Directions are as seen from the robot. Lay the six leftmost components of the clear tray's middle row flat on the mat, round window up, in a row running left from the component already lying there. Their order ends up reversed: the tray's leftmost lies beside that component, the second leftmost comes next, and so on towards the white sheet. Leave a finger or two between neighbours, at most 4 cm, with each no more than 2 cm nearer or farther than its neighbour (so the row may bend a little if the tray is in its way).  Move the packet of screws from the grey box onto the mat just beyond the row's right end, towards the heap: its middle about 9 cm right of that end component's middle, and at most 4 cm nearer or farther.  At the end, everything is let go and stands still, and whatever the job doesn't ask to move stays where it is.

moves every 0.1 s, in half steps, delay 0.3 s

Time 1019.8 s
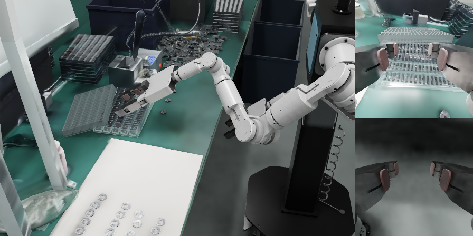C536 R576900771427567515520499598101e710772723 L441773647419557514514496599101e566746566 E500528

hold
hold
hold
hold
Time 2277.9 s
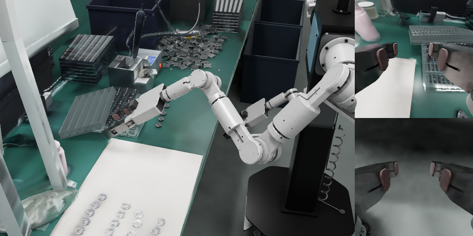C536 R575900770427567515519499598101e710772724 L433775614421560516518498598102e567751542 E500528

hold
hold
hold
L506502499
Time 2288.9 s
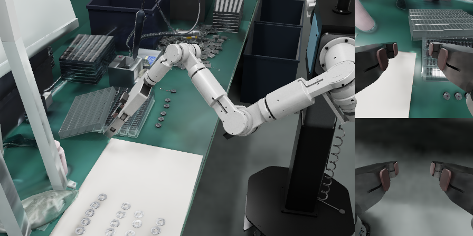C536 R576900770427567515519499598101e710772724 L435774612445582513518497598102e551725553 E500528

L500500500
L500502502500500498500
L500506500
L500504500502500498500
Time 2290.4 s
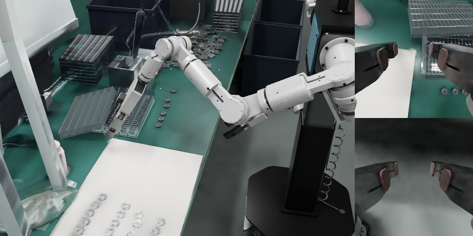C536 R576900770427567515519499598101e710772724 L435776613451586513519496598102e549718556 E500528

L498504500
L498506500
L500504500
hold
hold
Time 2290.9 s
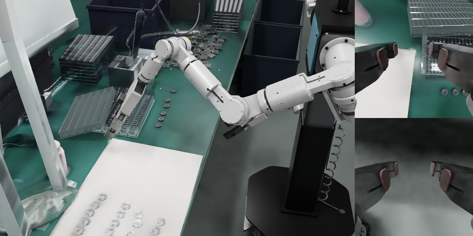C536 R576900770427567515519499598101e710772724 L435777613451586513519495598102e549718556 E500528

hold
hold
L500502500
L500504500
L498504500
L498504500
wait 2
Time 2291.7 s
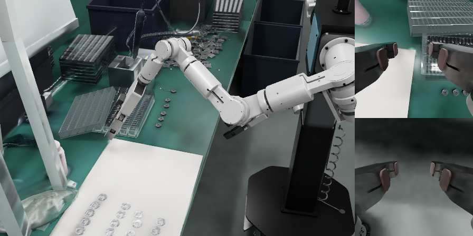C536 R576900770427567515519499598101e710772724 L435777613451586514519495598102e549718556 E500528

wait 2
L500500498
L499500496
L501498496
L501498496
L500500498
L500502498
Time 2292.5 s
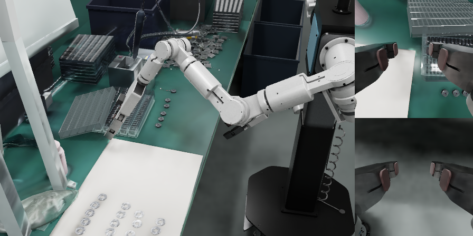C536 R576900770427567515519499598101e710772724 L435777613451586514519495598102e549719556 E500528

hold
L500502500
hold
L500502500
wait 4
L500502498
hold
L498500498
hold
L496500499
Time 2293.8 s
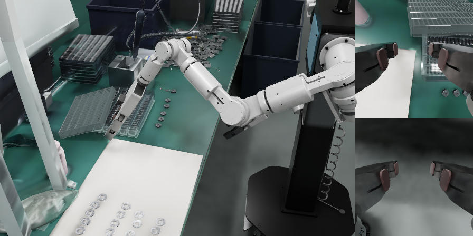C536 R575900770427567515519499598101e710772724 L435778613451586514519495598102e549719555 E500528

L496500499
hold
hold
hold
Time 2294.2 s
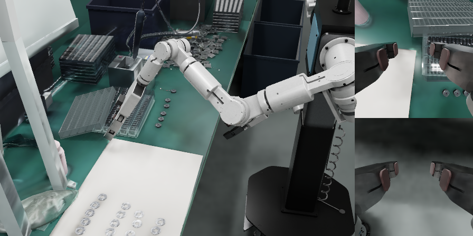C536 R575900770427567515519499598101e710772724 L434778612451586514520495598102e549718555 E500528

hold
L498498500
L498496502500500498500
L496498501
L496498501499500496500
hold
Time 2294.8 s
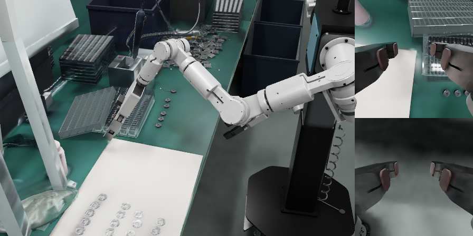C536 R575900770427567515519499598101e710772724 L434778612452587514519495598102e549717556 E500528

hold
hold
hold
L498498498
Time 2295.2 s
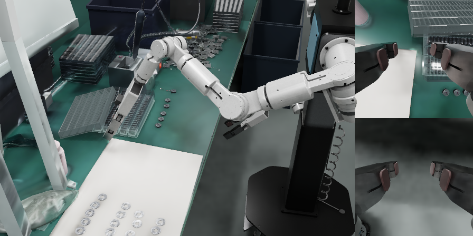C536 R575900770427567515519499598101e710772724 L434778612454588513520496598102e548714557 E500528

L496496499
L496496501500500498500
L496496499
L496496501
L498498500
hold
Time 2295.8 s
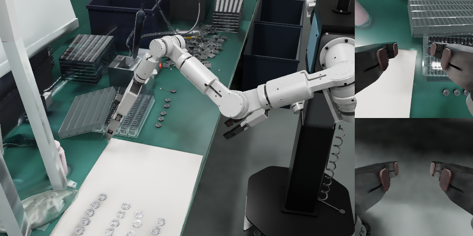C536 R575900770427567515519499598101e710772724 L433778612454588513520496598102e548713558 E500528

hold
L498500500500500498500
L496500501499500496500
L496498501
L498498500499500496500
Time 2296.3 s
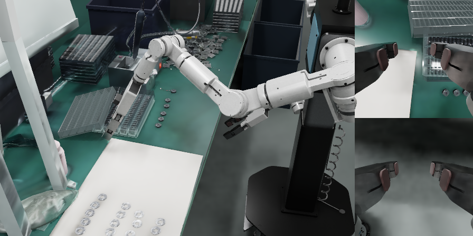C536 R575900770427567515519499598101e710772724 L433777612455588513520496598102e548711558 E500528

Le498482511
hold
hold
hold
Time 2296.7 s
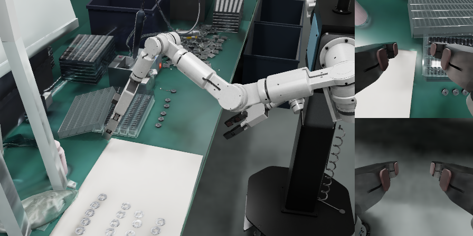C536 R575900770427567515519499598101e710772724 L432777612457590512520496598102e547707560 E500528

hold
L498500500
hold
L498498500
L498498500e499484506
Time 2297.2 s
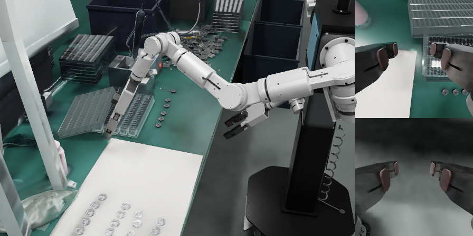C536 R575900770427567515519499598101e709772724 L432777612457590512520496598102e547706561 E500528

hold
R498496500e511506502
Re515514503
R500510498 L498506500e498496502
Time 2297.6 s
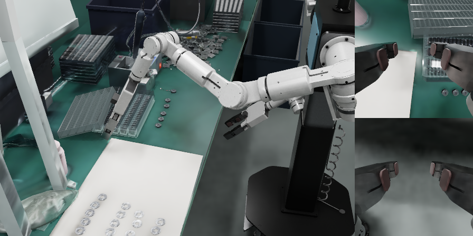C536 R576900771427567515519499598101e708772723 L432777612457589512520496598102e547705561 E500528

R502504500 Le498490502
R500494500e515504503
Re518512507
R500506498
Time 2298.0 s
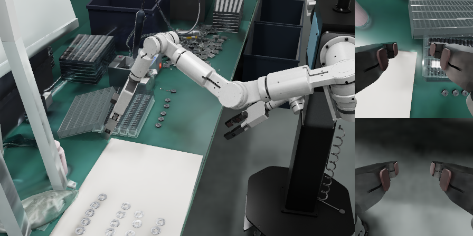C536 R575900770427567515519499598101e708772723 L432777612457589512519496598102e547705561 E500528

R504504499
hold
hold
hold
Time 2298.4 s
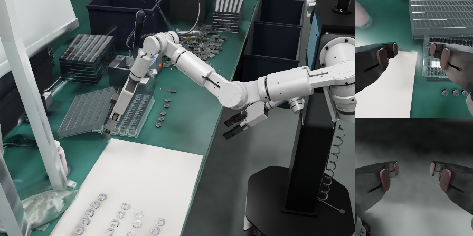C536 R575900770427567515519499598101e709772723 L431777612457589512519496598102e547705561 E500528

hold
hold
hold
L498500500
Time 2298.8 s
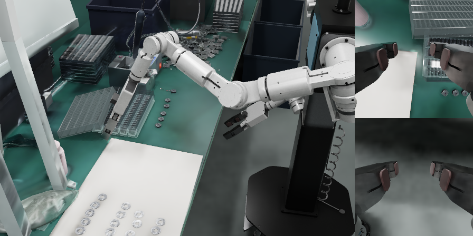C536 R575900770427567515519499598101e709772723 L431777612457589512519496598102e547705561 E500528

L498498500
L500496500
L500494500
L498494500
L498492500500500502500
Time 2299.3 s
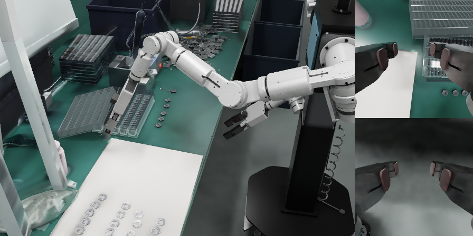C536 R575900770427567515519499598101e709772723 L431777612457590512519496598102e547705561 E500528

L500494500
hold
hold
hold
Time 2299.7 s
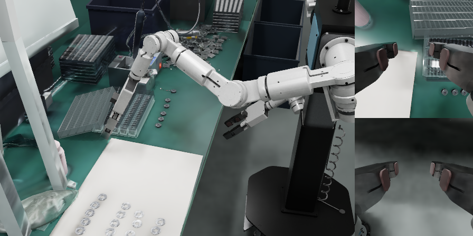C536 R575900770427567515519499598101e709772723 L432775612457589512520496598102e547706561 E500528

hold
L503500504501500506500
L505500507502498512500
L507506507502500510500
L505506507502500508500
L505506503502500508500
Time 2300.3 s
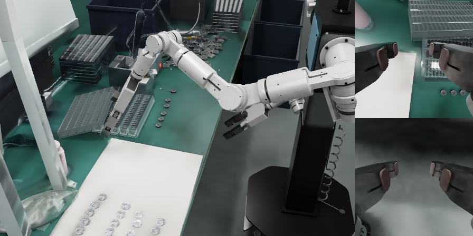C536 R575900770427567515519499598101e709772723 L432775613452587513519496598102e548712559 E500528

L507504503502500508500
L507504503501500506500
L503504504
L502502500501500506500
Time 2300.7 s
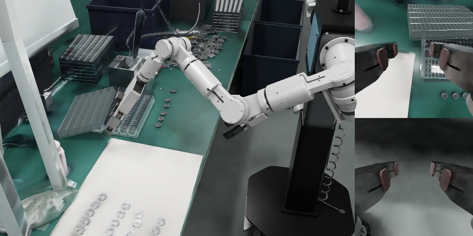C536 R575900770427567515519499598101e709772723 L433775614447584514519496598102e550720556 E500528

L504500499502498512500
L508506498503498514500
L508506498502500512500
L508508498502500510500
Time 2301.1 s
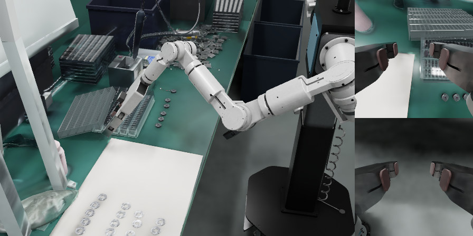C536 R575900770427567515519499598101e709772723 L433775614442580514519496598102e552727554 E500528

L508504498503500514500
L508506498501500516500
L508510498501500514500
L508508500503500514500
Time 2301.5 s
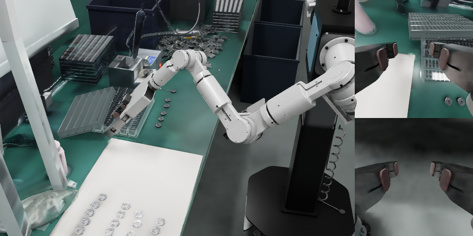C536 R575900770427567515519499598101e709772723 L434775614434574515519496598102e557737550 E500528

L506506499502500508500
L504508499
hold
hold
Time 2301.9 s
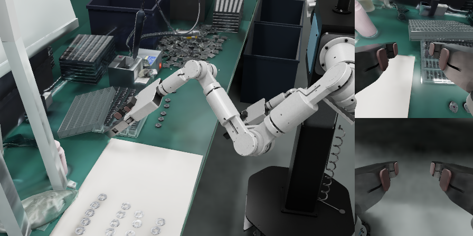C536 R575900770427567515519499598101e709772723 L436776614428567516519497598102e562745546 E500528

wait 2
L498500513498500492500
L494498523497500486500
L493494518498500490500
L495496517498500490500
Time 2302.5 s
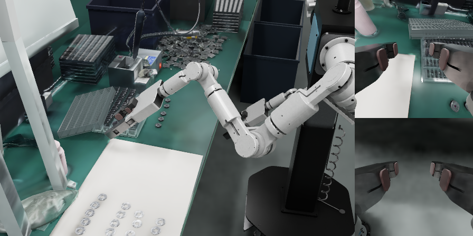C536 R575900770427567515519499598101e709772723 L436776614429569515518497598102e562744547 E500528

L497500525497502486500
L496500519498502490500
L495504507
L498516502
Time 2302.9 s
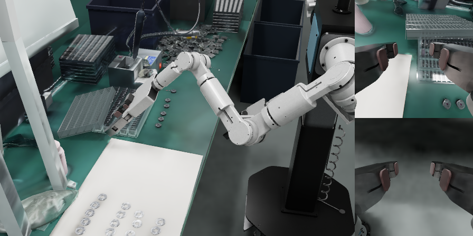C536 R575900770427567515519499598101e709772723 L435776619436576515519497598102e557736553 E500528

L502522500
L502520500
L508512498
L512506498
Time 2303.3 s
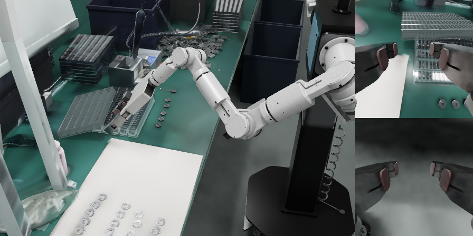C536 R576900770427567515520499598101e709772723 L434777621437576515520496598102e555733555 E500528

L512504498
L514502497
L514502497
L512502498
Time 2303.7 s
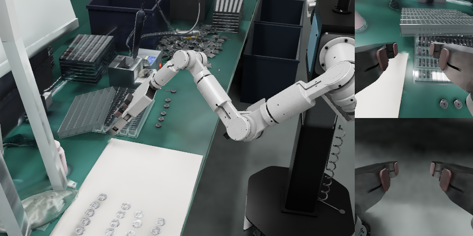C536 R576900771427567515520499598101e709772723 L436779621437576515519496598102e556736555 E500528

L508502498
L508504498
L510504498
L508504498
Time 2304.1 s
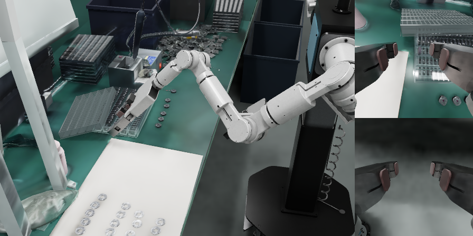C536 R576900771427567515520499598101e709772723 L438778621437576515519496598102e557737554 E500528

L506502499
L506502499
L500498500
L494492501
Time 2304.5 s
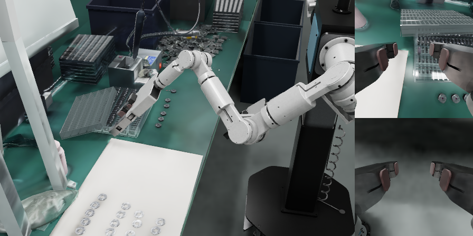C536 R576900771427567515520499598101e709772723 L439778620437576515519496598102e557738554 E500528

L494482501
L496476501
L496486501
hold
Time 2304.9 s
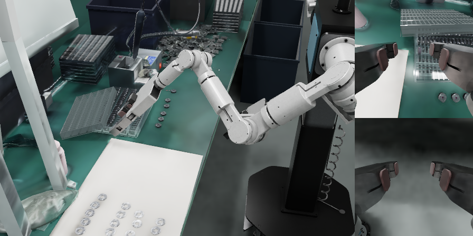C536 R576900771427567515520499598101e709772723 L439777620437576515519497598102e557737554 E500528

hold
hold
hold
L499504494508500498500
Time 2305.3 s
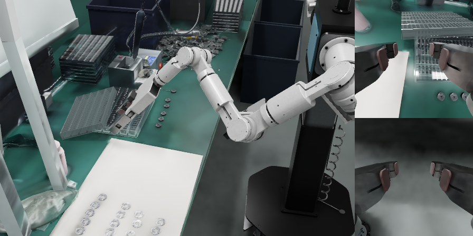C536 R576900771427567515520499598101e709772723 L439775620437576515519497598102e556736553 E500528

L498504490514500497500
L499506484514498497500
L499506486512498498500
L498508490510500498500
L498508492510500498500
L498506490508500498500
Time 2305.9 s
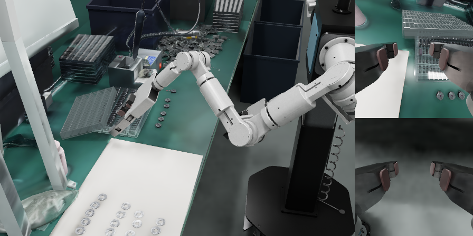C536 R576900771427567515520499598101e709772723 L439776618439576522518487597102e558739550 E500528

L498506490506500499500
L498506492506500499500
L499504494506500499500
L499504494506500499500
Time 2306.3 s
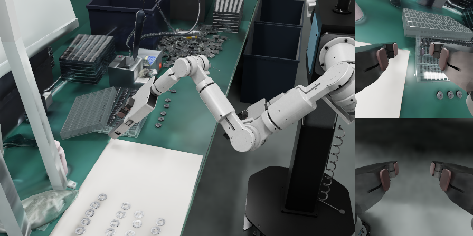C536 R576900771427567515520499598101e709772723 L438778616440575527518481596102e559741546 E500528

L499504494506500499500
L499504494506500499500
L499506496
L501506496504500499500
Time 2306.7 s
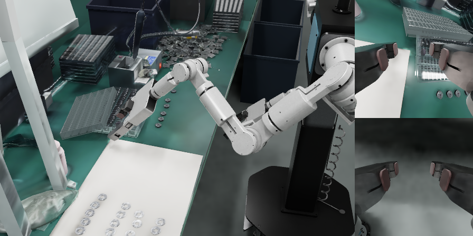C536 R576900771427567515520499598101e709772723 L438778615441574531519476595102e560743544 E500528

L501504496506500499500
L499506494506498499500
L499506496506500499500
L499506496506500499500
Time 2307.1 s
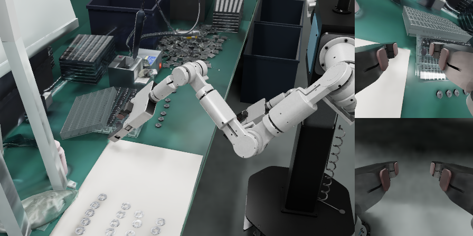C536 R576900771427567515520499598101e709772723 L438779614441574533518472594102e561744542 E500528

L499506494506500499500
L500504498
hold
hold
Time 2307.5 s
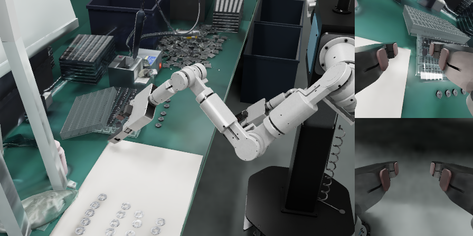C536 R576900771427567515520499598101e709772723 L438780614442573537518468593102e562745541 E500528

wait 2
L500504498
L502506498
L502506498
L499506496
L500504498
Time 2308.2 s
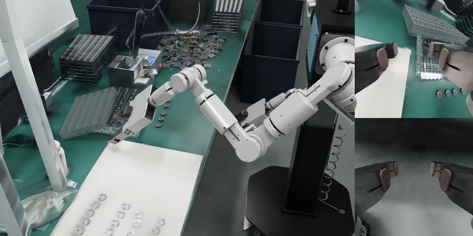C536 R576900771427567515520499598101e709772723 L438781613442572537518468593102e563746540 E500528

L500504500
L500506498
L500506498
hold
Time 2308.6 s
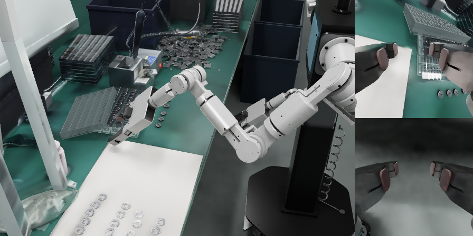C536 R576900771427567515520499598101e709772723 L438781613442572537518468593102e563746540 E500528

hold
hold
hold
L500502502
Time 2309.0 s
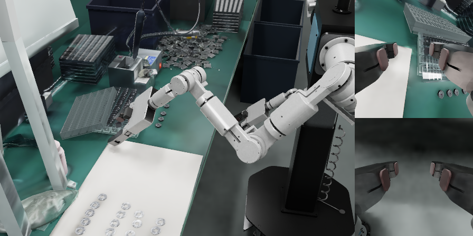C536 R576900771427567515520499598101e709772723 L438782613442572537518467593102e563746540 E500528

L500504502
L500504502
L500504500
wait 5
L498504500
L496504501
L498504500
hold
hold
hold
hold
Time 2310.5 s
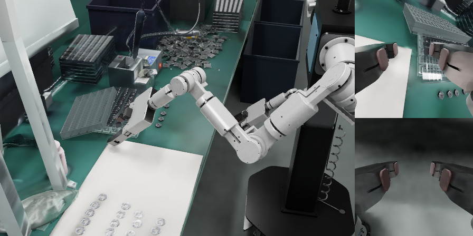C536 R576900771427567515520499598101e709772723 L437782613441572537519467593102e563747540 E500528

L498500500
L496500501
hold
L498502500
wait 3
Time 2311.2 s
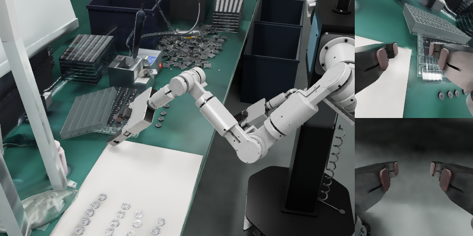C536 R576900770427567515520499598101e709772723 L437782613441572537519467593102e563746540 E500528

hold
L498500500
L496500501
L496500501
L496500501
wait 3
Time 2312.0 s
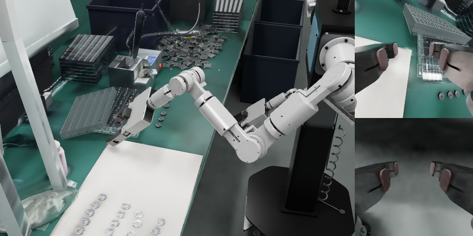C536 R576900770427567515519499598101e709772723 L436782613441572537519467593102e563746540 E500528

hold
L500500500
L500498498
L500498498
L498498500
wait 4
L498502502
hold
L498500500
hold
hold
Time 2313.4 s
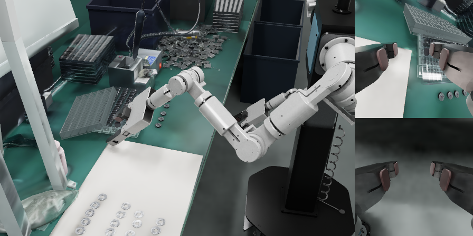C536 R576900770427567515519499598101e709772723 L436782613442572537519467593102e563745540 E500528

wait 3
L498500500
L496498501
L496498501
hold
hold
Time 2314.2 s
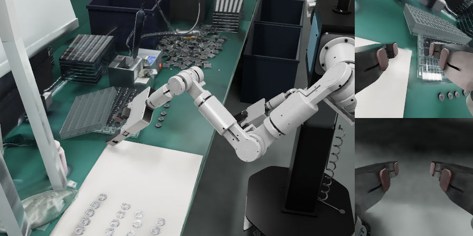C536 R576900770427567515519499598101e709772723 L436782613442572537518467593102e562745540 E500528

hold
hold
hold
L500500500
L500498500
L500498500
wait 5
L502496500
L502494500
L500494500
L500496498
L500496500
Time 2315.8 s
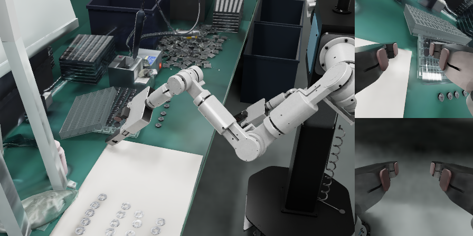C536 R576900770427567515519499598101e709772723 L435781613442572537518468593102e562744540 E500528

L500496500
hold
hold
hold
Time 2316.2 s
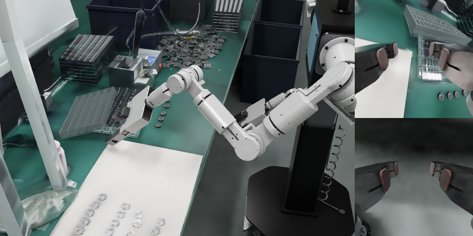C536 R576900770427567515519499598101e709772723 L435781613442573537518468593102e562744540 E500528

hold
L502494502489498508500
L505484503478496514500
L507482507477496517500
L510486508477498519500
L507490507477500517500
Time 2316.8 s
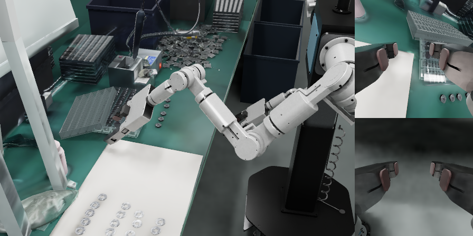C536 R575900770427567515519499598101e709772723 L435778612437572529518476596102e562745542 E500528

L505494507478500512500
L503498506489500506500
L501500504
hold
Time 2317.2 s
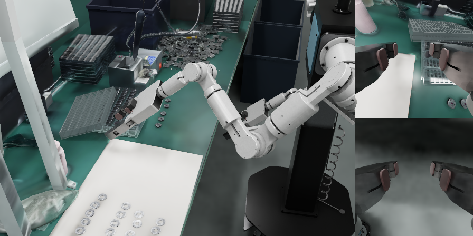C536 R575900770427567515519499598101e709772723 L436774612428567516518496598102e564747545 E500528

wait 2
L497494507500498512488
L492484514501494526488
L498494513499496518500
L505500515499498518488
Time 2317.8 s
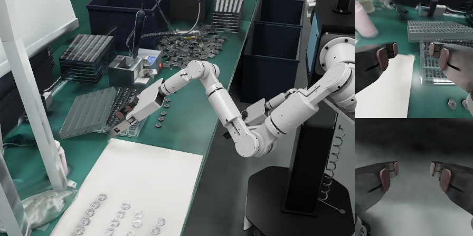C536 R575900770427567515519499598101e709772723 L435773613424564515517498598089e565749547 E500528

L502490520502496530490
L508502521502498532489
L512508520500502531490
L510514510499502516500
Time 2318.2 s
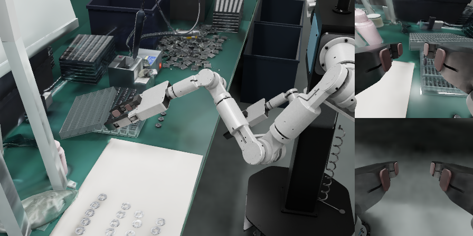C536 R576900770427567515519499598101e709772723 L434769617413547513514499599073e573758545 E500528

L510514508500500512490
L508506509501500516490
L509506513499502516500
L510512510501500514500
